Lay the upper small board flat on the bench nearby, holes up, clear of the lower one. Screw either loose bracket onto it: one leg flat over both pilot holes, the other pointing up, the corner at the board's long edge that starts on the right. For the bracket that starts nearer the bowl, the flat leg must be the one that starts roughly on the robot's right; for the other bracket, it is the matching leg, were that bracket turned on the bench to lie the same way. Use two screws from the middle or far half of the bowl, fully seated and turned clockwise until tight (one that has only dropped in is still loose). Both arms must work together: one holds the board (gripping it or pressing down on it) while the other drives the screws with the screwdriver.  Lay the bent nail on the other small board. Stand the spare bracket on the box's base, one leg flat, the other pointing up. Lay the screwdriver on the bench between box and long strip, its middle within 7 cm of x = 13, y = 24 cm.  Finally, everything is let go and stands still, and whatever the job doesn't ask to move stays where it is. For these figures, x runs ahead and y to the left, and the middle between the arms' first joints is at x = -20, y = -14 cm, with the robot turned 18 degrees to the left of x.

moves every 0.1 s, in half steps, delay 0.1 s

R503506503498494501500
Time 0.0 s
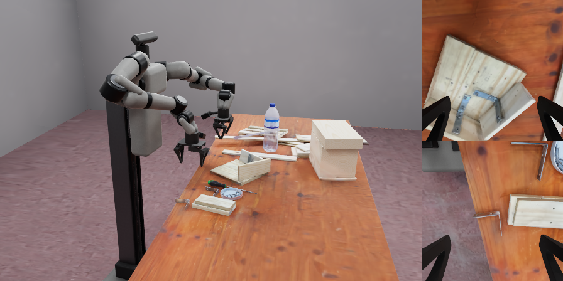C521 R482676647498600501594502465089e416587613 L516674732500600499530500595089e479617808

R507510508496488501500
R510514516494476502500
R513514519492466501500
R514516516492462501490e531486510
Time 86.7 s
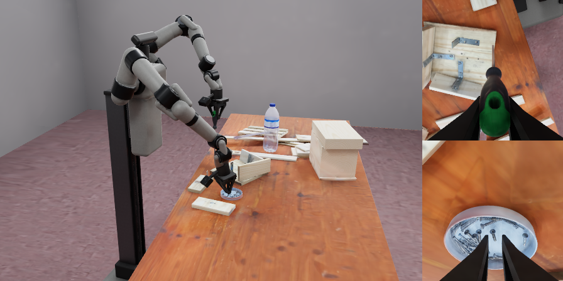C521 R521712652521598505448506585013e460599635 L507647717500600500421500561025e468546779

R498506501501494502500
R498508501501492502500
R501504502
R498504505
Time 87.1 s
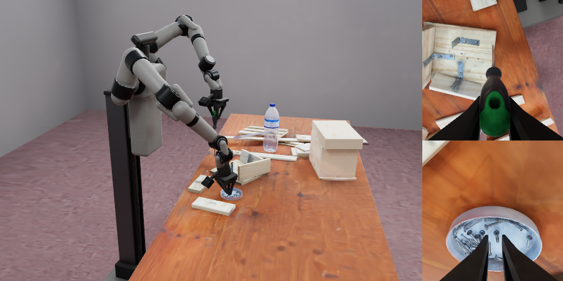C521 R522712652520598506446506584013e461600635 L507647717500600500421500561025e468546779

R497502503
hold
hold
hold
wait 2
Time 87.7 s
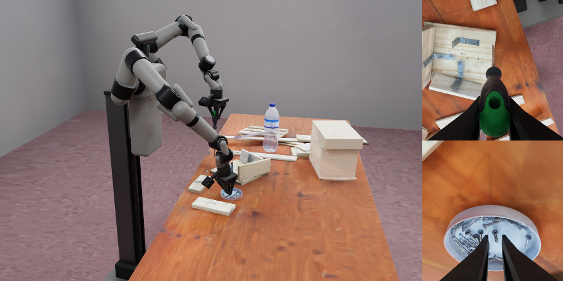C521 R522713652520598507445505584013e461600635 L507647717500600500421500561025e468546779

R496502501
R496504499
R495506498
R495506498
R495504498
R499502496
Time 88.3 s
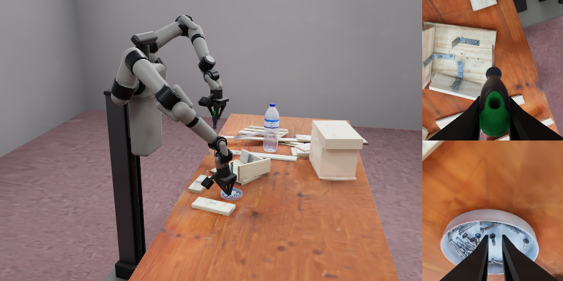C521 R521713652520598507445505583013e461601635 L507647717500600500421500561025e468546779

R499502496
R499502496
R499502496
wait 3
R499502496
R500502494
R498502494
hold
hold
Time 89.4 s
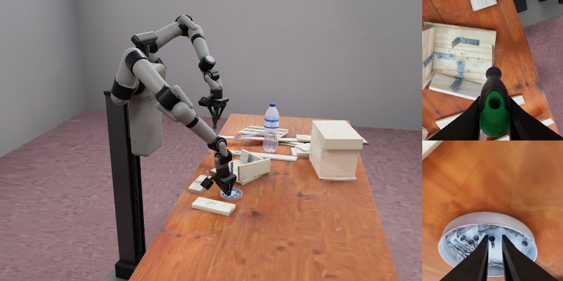C521 R521714652520598507445505583013e461601635 L507647717500600500421500561025e468546779

hold
hold
R500500500500502500495
R500500500500500500495
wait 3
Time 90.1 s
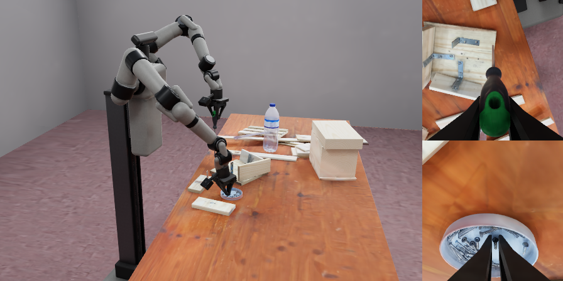C521 R521714652520598507445505583007e461601635 L507647717500600500421500561025e468546779

hold
R500500500500500500494
R500500500500500500494
R500500500500500500495
R500500500500500500495
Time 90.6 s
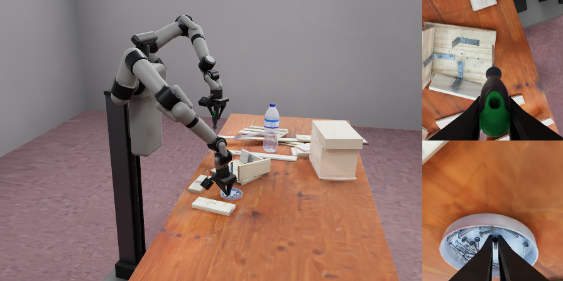C521 R520714652520598507445505583005e461601635 L507647717500600500421500561025e468546779

R500500500500500500495
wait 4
R500492500
R500484500500502500495
R495474498498512505495
R497464497494520508495
R495470498491528512495
R501476502492532513495
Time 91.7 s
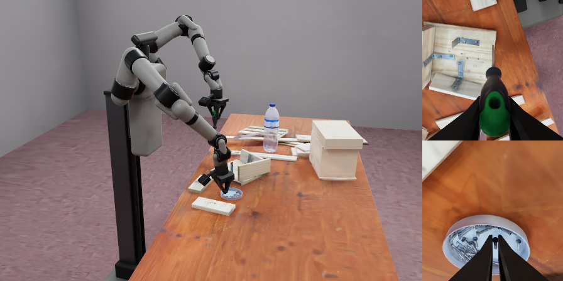C521 R518711652515599503454504588005e460598635 L507647717500600500421500561025e468546779

R494482506495532515495
R493484509495532517495
R490486508495532517495
R491486510497532516495
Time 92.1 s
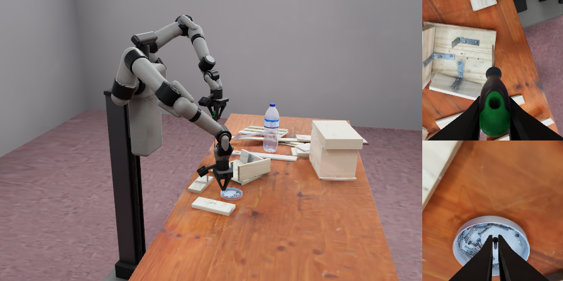C521 R515707651502600496479505598005e462597636 L507647717500600500421500561025e468546779

R486486514498530518495
R489486512500530517495
R486488514502532518495
R485488512502532518495
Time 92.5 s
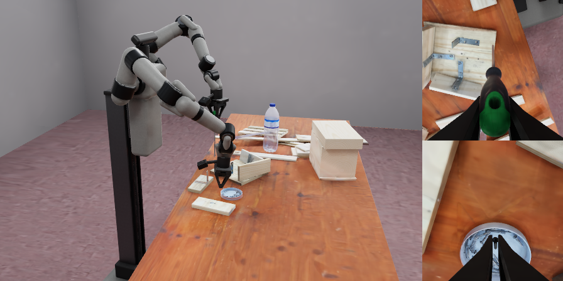C521 R512704652488599496502504600005e463597637 L507647717500600500421500561025e468546779

R481492513502532518495
R481492517504532518495
R478492516504530518495
R479492514506530517495
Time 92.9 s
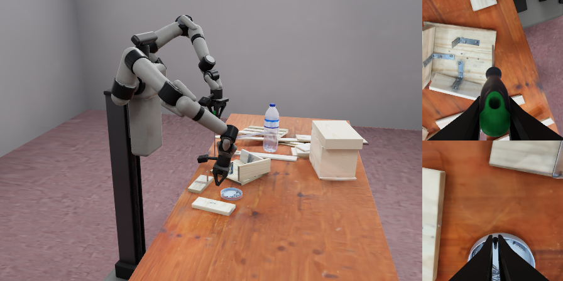C521 R508703655476597504526503597005e463598637 L507647717500600500421500561025e468546779

R476494511506532517495
R475494509507532519495
R473496503509532518495
R473496501508534516495
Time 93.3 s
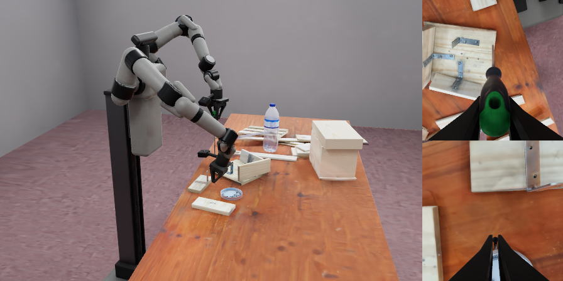C521 R503701658466592517546501589005e462598636 L507647717500600500421500561025e468546779

R472498504508534516495
R474496505510534516495
R474498511514532514495
R471498508513532512495
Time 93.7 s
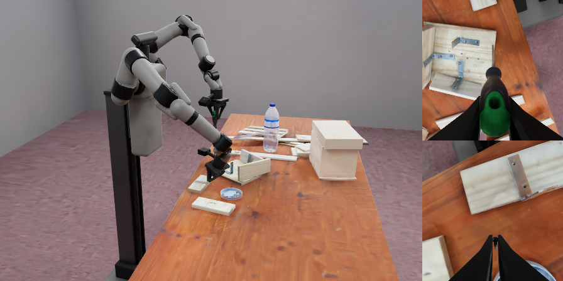C521 R499700659462587532567501575005e458599632 L507647717500600500421500561025e468546779

R471500508513534512495
R473498507514534514495
R475498509515534512495
R474498509517532511495
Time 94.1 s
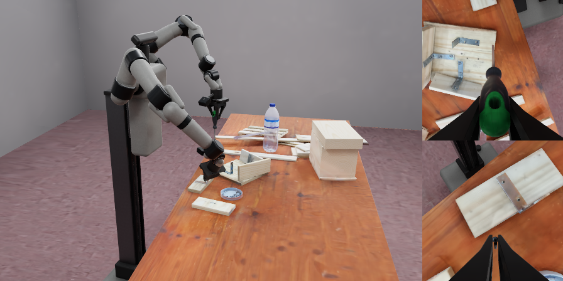C521 R494700661464581547581501559005e454599628 L507647717500600500421500561025e468546779

R476498511518534509495
R480500509517534507495
R481500511517534507495
R482500510517536507495
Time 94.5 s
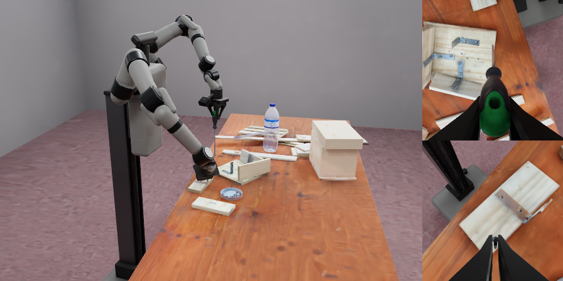C521 R489700663474571565593501537005e447600623 L507647717500600500421500561025e468546779

R482500510519536506495
R484500508518534504495e458514477
R484502510520534502495
R491500510520536502495
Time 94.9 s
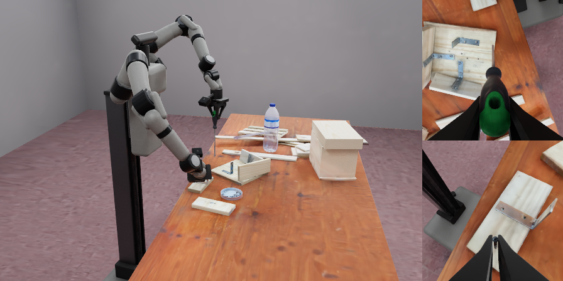C521 R484701665488561578599501514005e439602620 L507647717500600500421500561025e468546779

R494498508519536500495
R495498510520536497495
R493500509520536497495
R492502507518532498495
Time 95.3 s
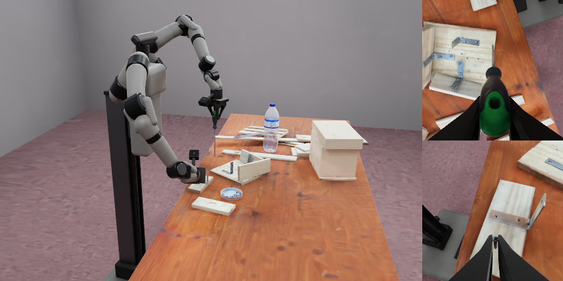C521 R484701667510550586599500488005e433605617 L507647717500600500421500561025e468546779

R496498506512520498495
R501498508513522495495
R503496509517530494495
R500500506512520498495
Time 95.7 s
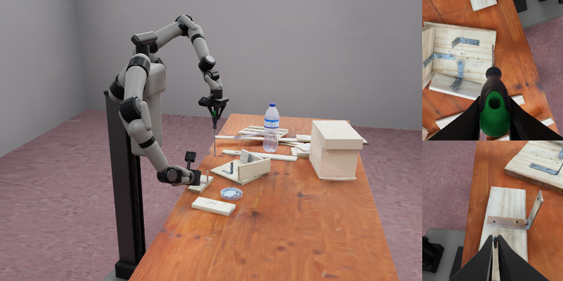C521 R483701668526541587596499472005e430608617 L507647717500600500421500561025e468546779

R499502504508514497495
R508496506509516495495
R506496504507510495495
hold
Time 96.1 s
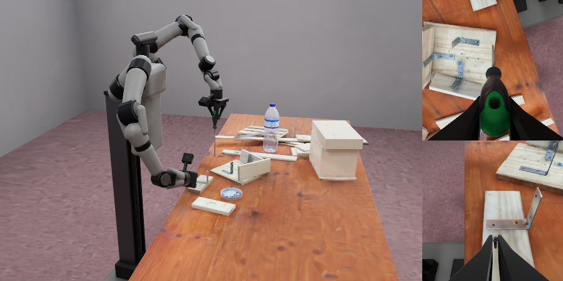C521 R482702669533537587593501464005e428611616 L507647717500600500421500561025e468546779

R506496498
R508494499
R508494499
R508496497
